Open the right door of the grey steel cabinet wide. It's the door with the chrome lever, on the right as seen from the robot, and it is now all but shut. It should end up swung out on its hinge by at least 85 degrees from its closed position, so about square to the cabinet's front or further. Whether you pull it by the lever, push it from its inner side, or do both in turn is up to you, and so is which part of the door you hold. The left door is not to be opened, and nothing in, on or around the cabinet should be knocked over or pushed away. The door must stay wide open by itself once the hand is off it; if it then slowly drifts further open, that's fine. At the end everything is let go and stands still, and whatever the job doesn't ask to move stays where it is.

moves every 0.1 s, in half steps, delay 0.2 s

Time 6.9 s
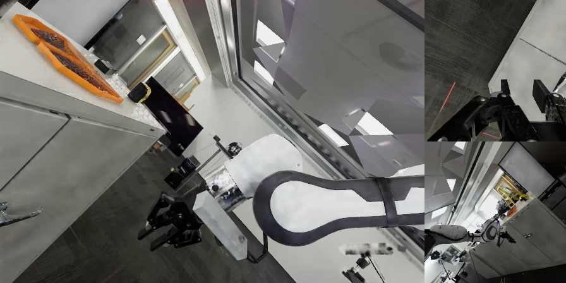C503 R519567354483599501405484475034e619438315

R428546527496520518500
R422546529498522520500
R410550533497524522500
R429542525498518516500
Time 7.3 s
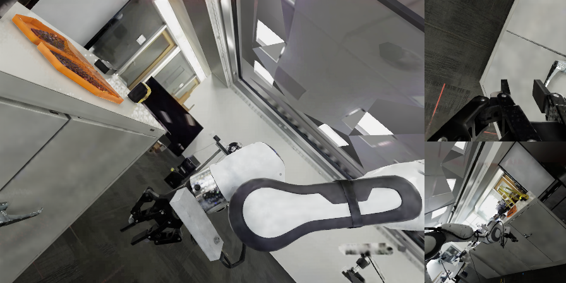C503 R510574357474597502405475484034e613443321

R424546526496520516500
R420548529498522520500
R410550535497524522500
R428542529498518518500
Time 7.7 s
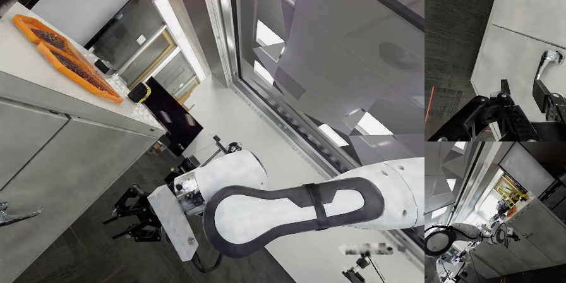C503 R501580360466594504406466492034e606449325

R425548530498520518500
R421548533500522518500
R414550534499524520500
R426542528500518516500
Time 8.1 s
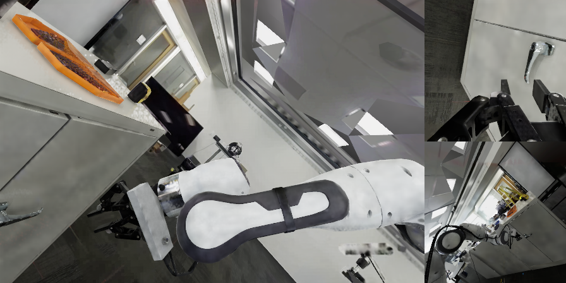C503 R492587363458591507409458501034e599457328

R433540526498516516500
R438534527499516514500
R444528528499516514500
R450524523499514512500
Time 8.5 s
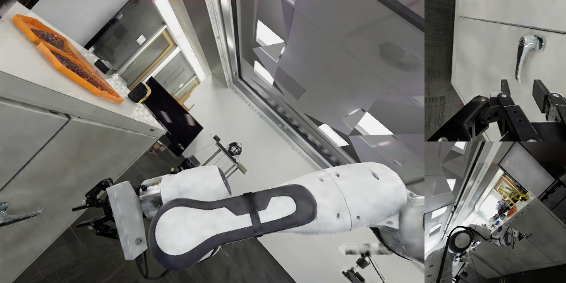C503 R484593366452587510413451508034e593466330

R454522520500512510500
R461518518500510508500
R465514517500510508500
R467512517500510508500
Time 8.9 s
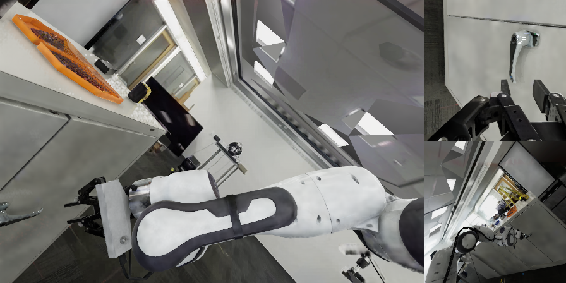C503 R478597368448585512416447512034e590472332

R470512516500510508500
R470512516501510506500
R475510513501508504500
R479506512501506504500
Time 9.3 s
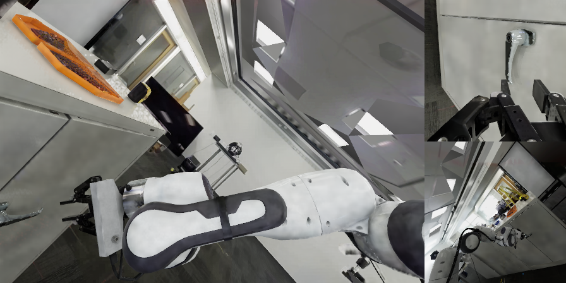C503 R476598369446583513418445515034e588475332

R483502511501506504500
R487500511502506502500
R490500510
R490500508
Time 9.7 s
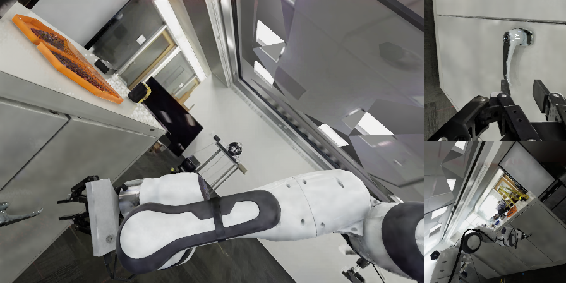C503 R474599369445583514419444515034e587477332

R490500506
R493502505
R497502503
hold
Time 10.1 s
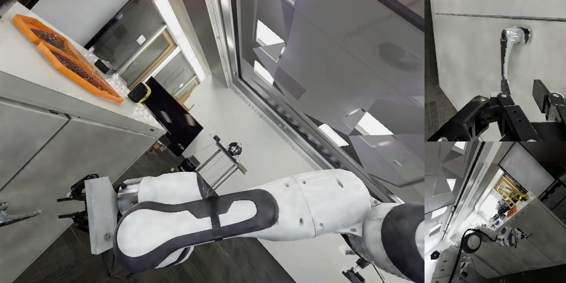C503 R473599370445582515419443517034e586477331

hold
hold
hold
hold
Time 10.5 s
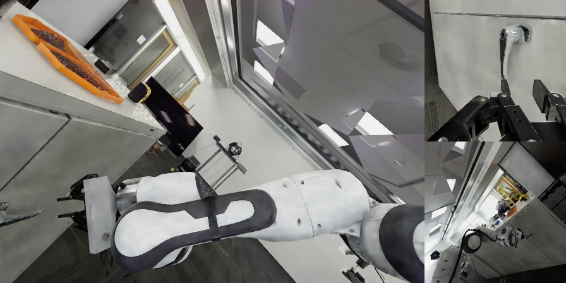C503 R473600370445582516420443517034e585479330

R490520498
R482544498
R467568499
R456588502
R452588505
R451582509
R452570512
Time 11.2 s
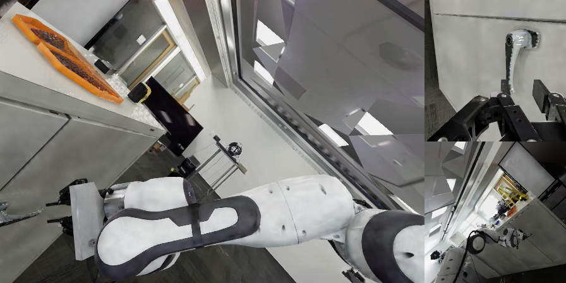C503 R470606370446582515419443517034e583484330

R456556513
R462546512
R471532512
R477526511
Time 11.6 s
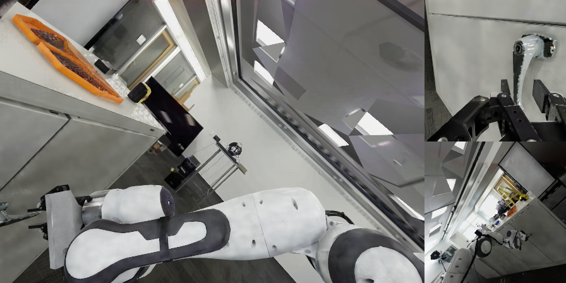C503 R464618370445582516420442517034e579497329

R481524510
R484522509
R484524507
R485524505
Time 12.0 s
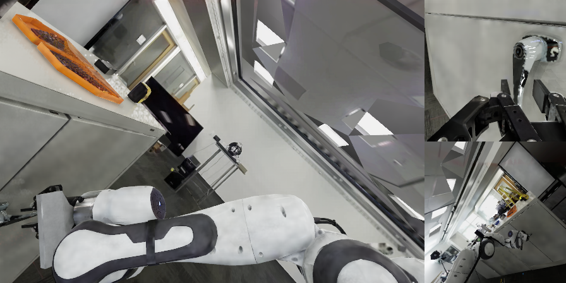C503 R461621371444581516420442516034e578504329

R487524505
R490520506
R493514505
R497510505
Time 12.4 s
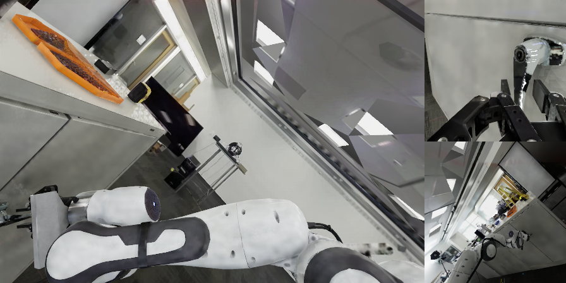C503 R459623371444581516420442516034e578507328

R499506504
R501506504
R501506504
R501504504
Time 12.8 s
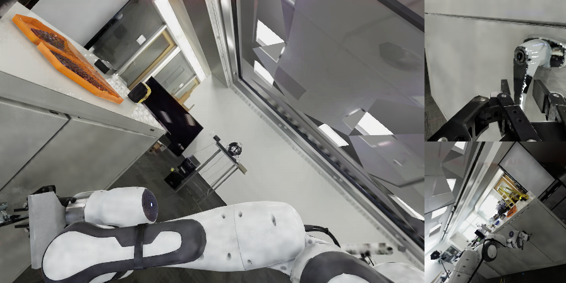C503 R459624372444581516420442516034e577509328

R502504502
hold
hold
hold
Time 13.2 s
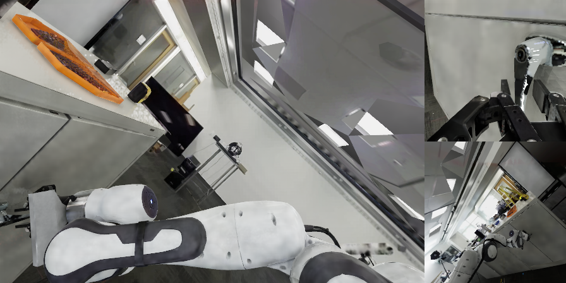C503 R459625372445582516420443517034e578509328

hold
hold
hold
R500498500500498502466
R500498500500498502466
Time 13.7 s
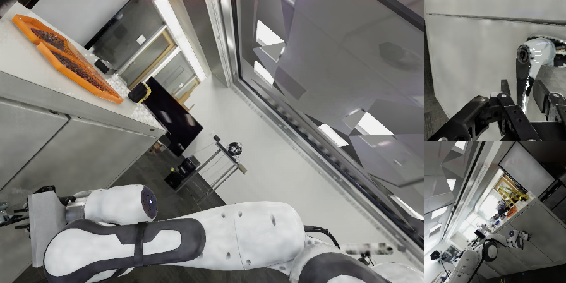C503 R459625372445582516419443517034e578510328

R500498500500498502470
R500498500500498502480
R502500500500498500484
R502500500500498500484
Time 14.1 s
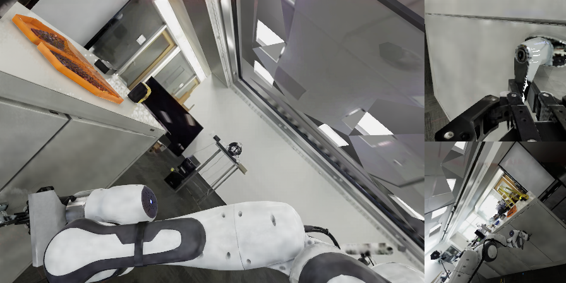C503 R459625372445582516420443517016e578510328

R502500500500498500484
hold
hold
hold
hold
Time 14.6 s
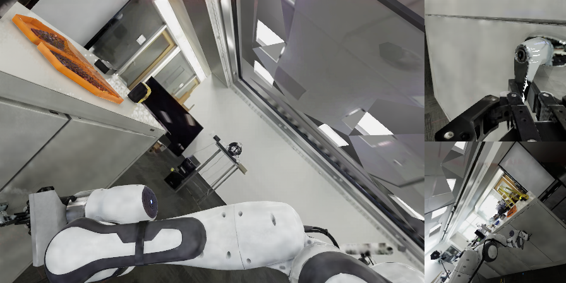C503 R459625372445582515420443517016e578510329

R515500497502494500490
R530500496502490500490
R559500495502482500490
R587500495502474498490
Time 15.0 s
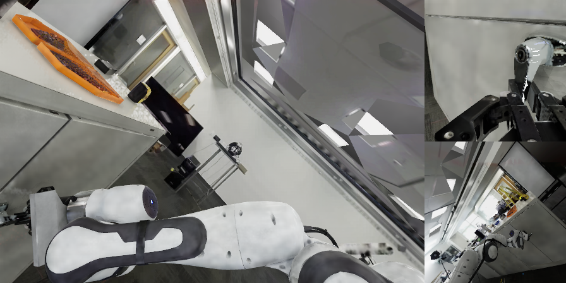C503 R459625372445582514420443517016e578509330

R581500496503478497490
R597500499503476497490
R608500504503474495490
R619500507503470497490
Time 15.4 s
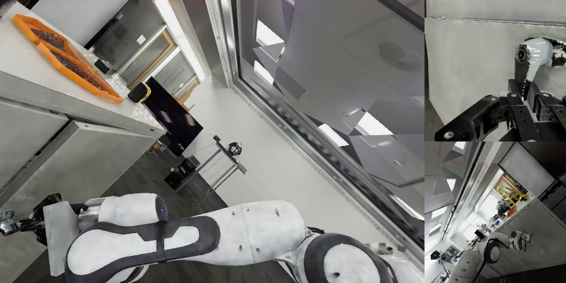C503 R465625372442581508420441509017e584506339

R603498507503476495490
R608498514503474497490
R609498519505474497490
R615498524505470497490
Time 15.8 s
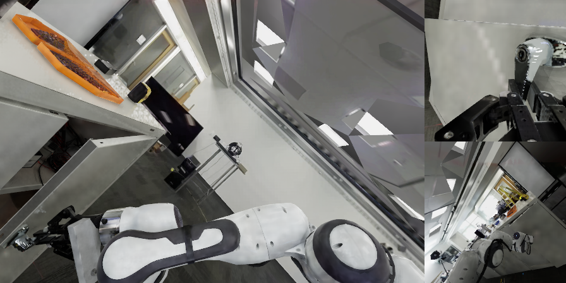C503 R477625372441581500419441498017e593502350

R597498522505478497490
R598498529503476495490
R599498533503474495490
R604498538503470495490
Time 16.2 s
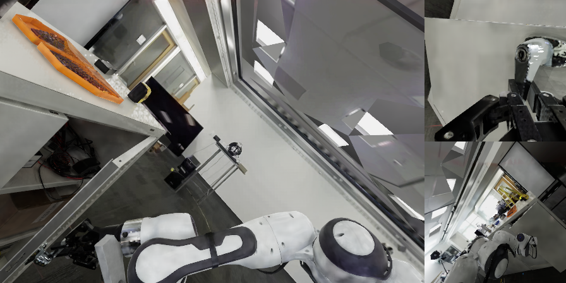C503 R489625373441580493421441487017e605500361

R587498534503478497490
R586498538503478497490
R581498541502476498490
R582498545502472498490
